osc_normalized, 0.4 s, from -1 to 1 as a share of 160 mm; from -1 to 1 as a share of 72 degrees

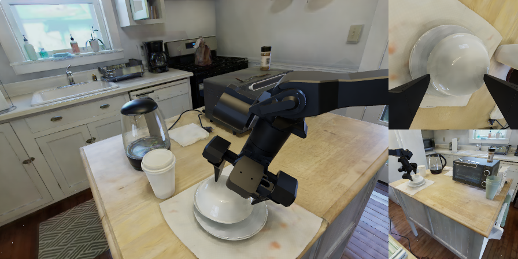R 516 205 85, 34 13 -93, 87 34 37, 86. Camera 297 462 409, 72 -52 -46, -62 -78 -9

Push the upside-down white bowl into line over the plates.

[-0.049, -0.015, -0.011, 0.038, -0.082, 0.000, -1.00]
